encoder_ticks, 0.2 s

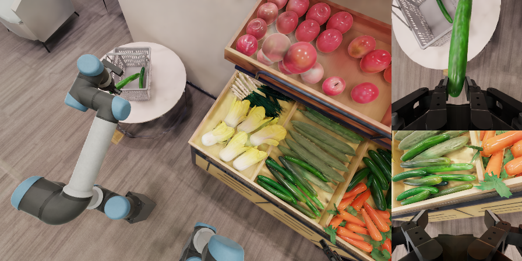R joints -254 -83 82 -74 -50 -68, 415 -640 383, 56 36 -74, -5 -88 -47, 85. L joints -168 -92 73 -83 -76 9, 452 544 497, 14 28 -95, 9 -96 -27, 23. Camera 243 -92 1298, 30 20 -93, 56 -83 0
-842,1098,2983,1202,1478,1278,85,139,1005,2880,1108,1184,2154,23

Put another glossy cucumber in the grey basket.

-842,1098,2983,1202,1478,1278,85,139,1007,2880,1108,1185,2152,0
